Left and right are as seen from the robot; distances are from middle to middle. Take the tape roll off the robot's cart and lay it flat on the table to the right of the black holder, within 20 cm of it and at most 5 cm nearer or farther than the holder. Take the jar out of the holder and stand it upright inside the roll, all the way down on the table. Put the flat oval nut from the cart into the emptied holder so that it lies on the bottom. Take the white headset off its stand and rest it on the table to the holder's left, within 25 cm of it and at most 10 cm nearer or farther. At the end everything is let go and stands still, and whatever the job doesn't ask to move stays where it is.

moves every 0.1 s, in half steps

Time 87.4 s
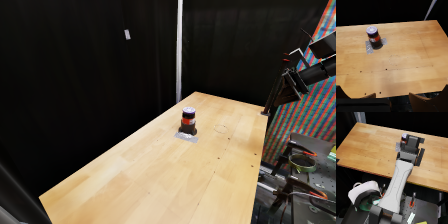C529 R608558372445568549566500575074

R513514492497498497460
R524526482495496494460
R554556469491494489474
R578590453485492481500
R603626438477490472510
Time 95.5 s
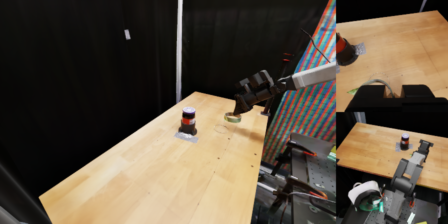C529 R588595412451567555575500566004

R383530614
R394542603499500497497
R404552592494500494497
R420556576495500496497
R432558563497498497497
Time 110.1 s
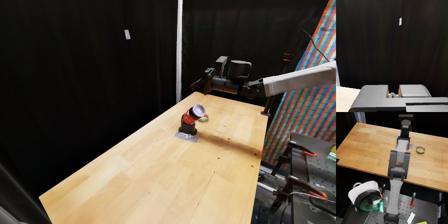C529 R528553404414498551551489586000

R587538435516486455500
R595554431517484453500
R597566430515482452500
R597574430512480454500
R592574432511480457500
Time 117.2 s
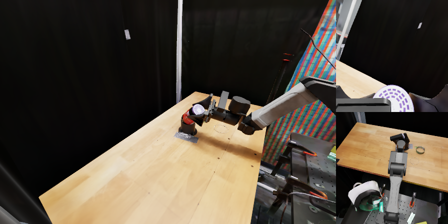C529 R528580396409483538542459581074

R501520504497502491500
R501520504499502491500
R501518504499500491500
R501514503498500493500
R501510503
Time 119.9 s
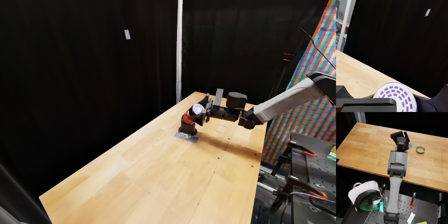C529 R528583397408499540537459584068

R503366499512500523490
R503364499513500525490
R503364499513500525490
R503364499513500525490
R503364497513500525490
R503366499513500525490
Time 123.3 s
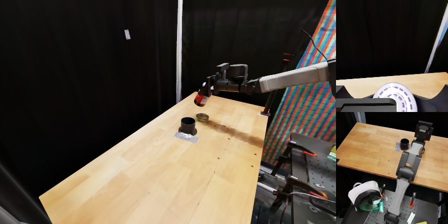C529 R549570433428516567568498574068

R523606526474508483490
R515576513479506487490
R506544506486504491490
R503522503489502495490
R501516504491502495490
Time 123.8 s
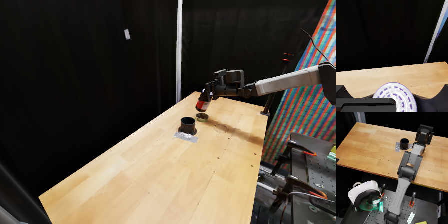C529 R551580436431524568570499572068

R501520503491502495490
R504524501489502495490
R504532499490502493490
R506536500490502493490
R506532500492502493490
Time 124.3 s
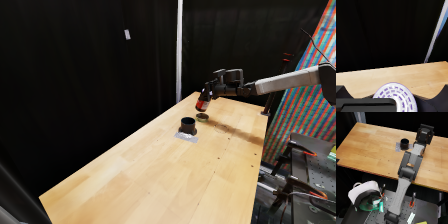C529 R551581436431527567570501572068

R506522500495502496490
R504506501
R503490503
R501486504
R501486504
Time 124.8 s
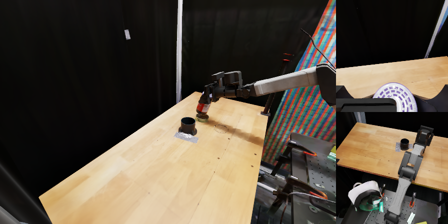C529 R552585436432531567570501571068

R499486502
R499486502
R499486502
R497488501
R498488499
R498488499
R498490499
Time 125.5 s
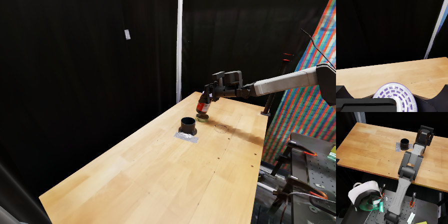C529 R552584436432529567571501571068

R501492498
R501496498
R501496498
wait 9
R503504499504500501490
R503508497507500504490
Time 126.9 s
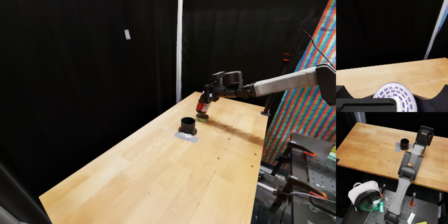C529 R552585436432529567571501571068

R509516492506500502490
R512514489506500502490
R515502486506500502490
R518488483507500504490
R518490483503500499490
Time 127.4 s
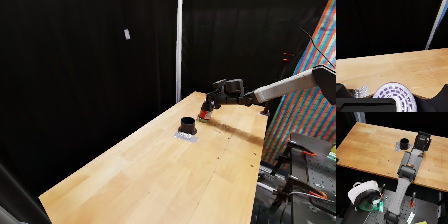C529 R556595432433533566571501571068

R515498486499500496490
R509506492493500489490
R506518494488500484490
R504520495485498481490
R500516500483498480490
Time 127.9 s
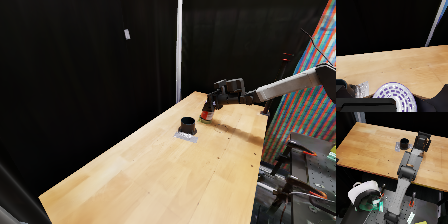C529 R558596430434537566571501571068

R497516501483498480490
R495524503483498480490
R497540501481498479490
R498560499478498476490
R501578498477498474490
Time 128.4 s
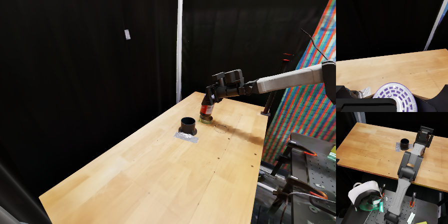C529 R555587433435541565571501571068

R501590498475498471490
R498584499480498477490
R495570503484498483490
R497562501488498486490
R498556499490498486490
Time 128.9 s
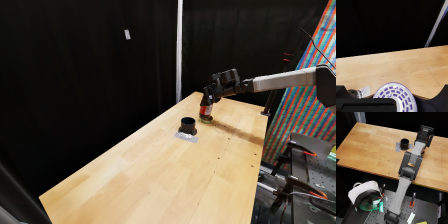C529 R554589434437546563571501570068

R501556498490498486490
R501558496490498486490
R501562496490498486490
R501564496490498486490
R504560495490498486490
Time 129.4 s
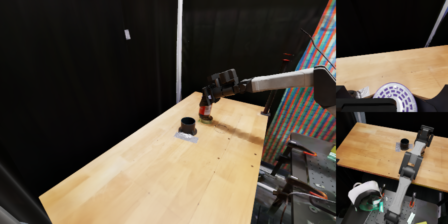C529 R553591435438548562571501570068

R506550494491498489490
R507536492492498491490
R507536492494498492490
R507534492494498492490
R507534492494500492490
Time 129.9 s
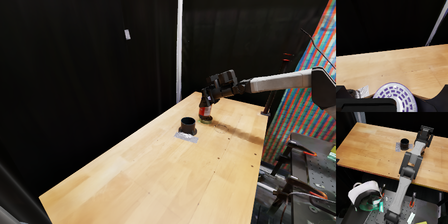C529 R553592435438549562571500571068

R507532492494500494490
R509532492494500494490
R509532492494500494490
R507532492494500494490
R507530492494500494490
R509530492494500494490
R509530492494500494490
R507530492494500494490
R507528492494500494490
R507528492494500494490
R508528494494500494490
R508528494494500494490
R506528494494500494490
R506526494494500494490
R506526494495500494490
R506526494495500494490
R506526494494500494490
R506526494495500494490
R506526494495500494490
R506526494495500494490
R508526494495500494490
R505508497498500499490
R500492500503500505490
R498478499508500509490
R498466499511500512490
R501466496511500512490
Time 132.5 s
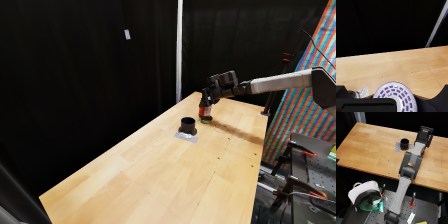C529 R553592435437545563571500571067

R504464495511500512490
R506464495512500514490
R506462494512500514490
R506462494512500514490
R507462492512502514490
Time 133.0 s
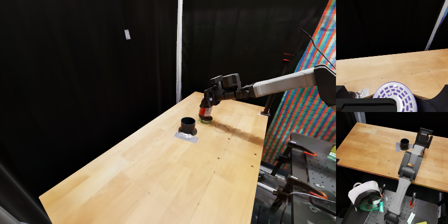C529 R554591434435538565571500571067

R507462492512502514490
R507460492510500514490
R509462490510500514490
R511462491510500514490
R512466487509502511490
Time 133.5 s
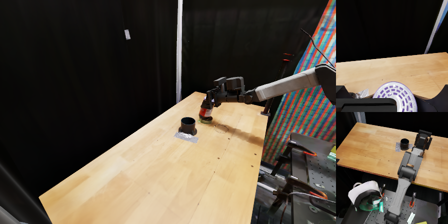C529 R555591433432530567570500571067

R512470487507502511490
R515480486502502507490
R516490482
R519494481497500501490
R522498477494500498490
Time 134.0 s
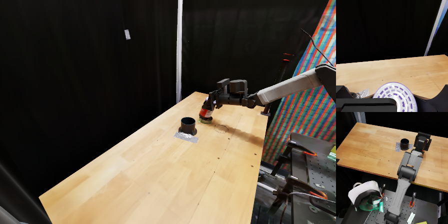C529 R556591431431525568570499571067

R522504477493500496490
R522510477491502495490
R519514481489502495490
R518520483489502495490
R517518486489502495490
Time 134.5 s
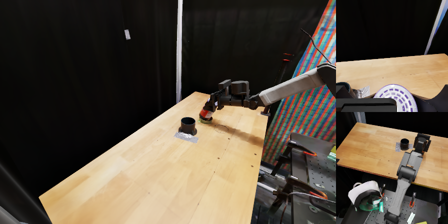C529 R558592430431525568570499571067

R515518486489502495490
R515518486488502492490
R515518486488502492490
R515518486488502492490
R515516486488502492490
R515518486488502492490
R515518486488502492490
R515518486488502492490
R515518486488502492490
R515516486488502492490
R515518486488502492490
R515516486488502492490
R508494494496502499490
R500470500505500506490
R497458503506500508490
R494446506510500509490
R494452505505500506490
R497456503499500502490
R497456503498502499490
R497454503496502499490
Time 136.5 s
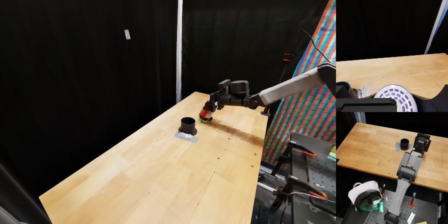C529 R558592430431527568570499572067

R499454502494502498490
R501454503494502498490
R499452502494502500490
R500452500496502501490
R500450500496502501490
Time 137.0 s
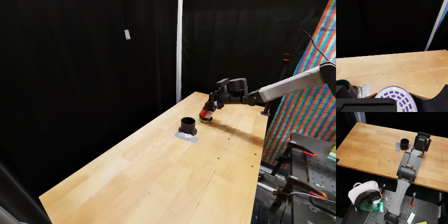C529 R558593429433534566570499572067

R499450502496502501490
R499442504
R496434507500504506490
R493432508503504509490
R493430510505504510490
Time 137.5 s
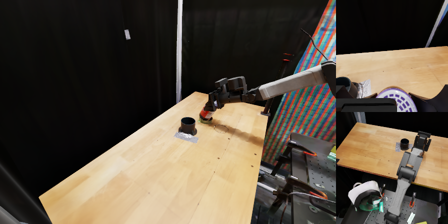C529 R559593429434539564570499572067

R493430510507504513490
R492428512508504513490
R492428512508504513490
R492428512508504513490
R492430512508504513490
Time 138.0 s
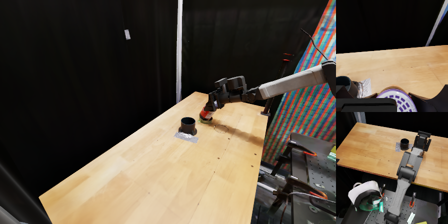C529 R559594428435541564570499572067

R490430512510504516490
R490430513510504516490
R490430513512502514490
R490432512512502514490
R488434511512500514490
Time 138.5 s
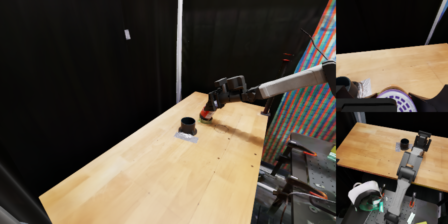C529 R559594428436542564571500571067

R488434511513500512490
R488436511513500512490
R488436511513498512490
R488438511513498512490
R488440511513498512490
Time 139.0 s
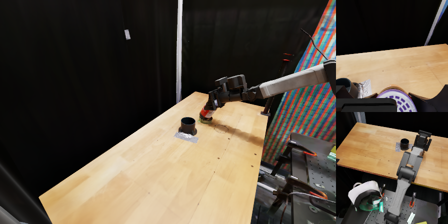C529 R559591428436541565571501570067

R489448509512498510490
R491462508510498509490
R492480506508498507490
R494496505505498504490
R497506503
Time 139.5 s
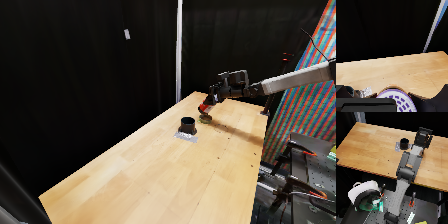C529 R558584430434534567571501570067

R500512500
R500512500
R502514501
R502516501
R503516499
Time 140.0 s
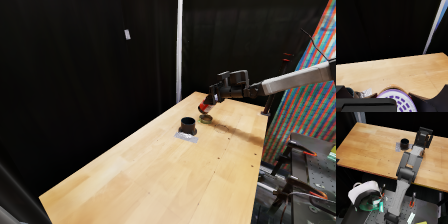C529 R557584430433533567571501570067

R503516499
R503518499
R501518498
R501516498
R501516496
R501516496
R505530491488500490490
R510544487483500482490
R513546485476500476490
R513544485473500473490
R507536490474500475490
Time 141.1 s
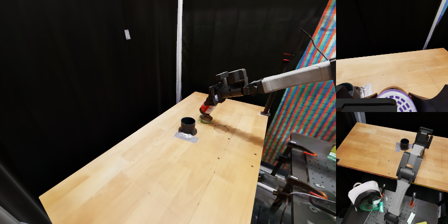C529 R559585429436541565571500570067

R507536490476500476490
R510546488474500475490
R511554485471500472490
R514558483472500470490
R516558482472500470490
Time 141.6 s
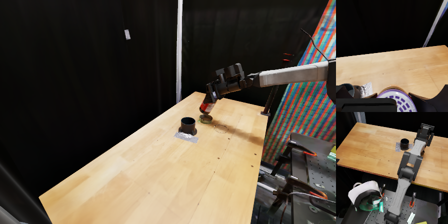C529 R557583431439549562571500570067

R514552483473500473490
R513546485474500475490
R507536490481500481490
R504528493485500487490
R507532492487500488490
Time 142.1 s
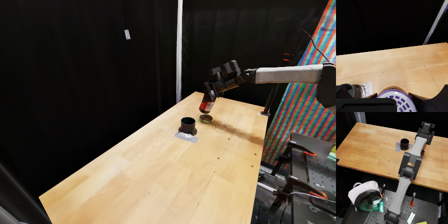C529 R556583432441555560571500570067

R507538490487500488490
R510542487487500488490
R511544485487500488490
R511544485487500488490
R513542485487500488490
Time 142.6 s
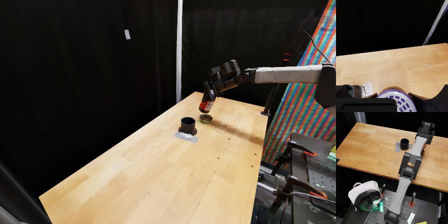C529 R556583432441555559571500570067

R510540487487500488490
R510532487488500490490
R507518490494500494490
R504502493
R501494498
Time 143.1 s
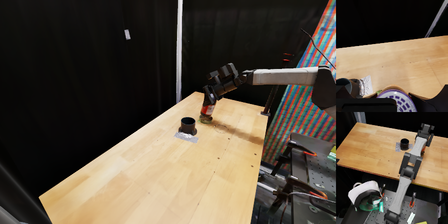C529 R558588430445561556571500570067

R498492499
R498492499
R498492499
R498494499
R500492500
R500494500
R500494500
R498494499
R500494500
R497490501503500503490
R496488505506500506490
R497490503506500506490
R497490501506500506490
R497478501508500509490
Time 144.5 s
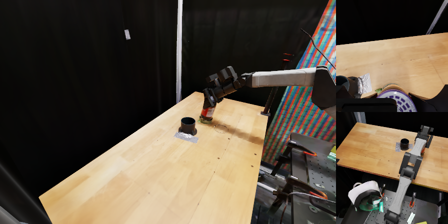C529 R558593430446563555571500570067

R496464505511500512490
R494454506512500514490
R494446506514500515490
R492442506514500515490
R492442504514500515490
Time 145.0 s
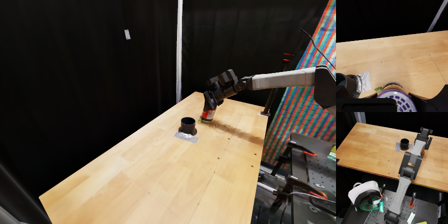C529 R559596429445562556571500570067

R494448505514500515490
R496456505513500512490
R496462505511500512490
R494466505510500509490
R497466501510500509490
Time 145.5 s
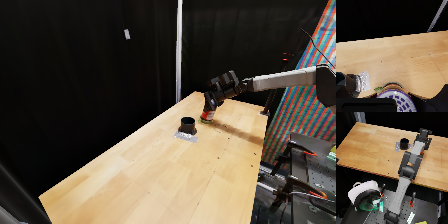C529 R559597429444561557571500570067

R500464500510500509490
R503464499510500509490
R505468497508500509490
R503472497506500506490
R503478497505500506490
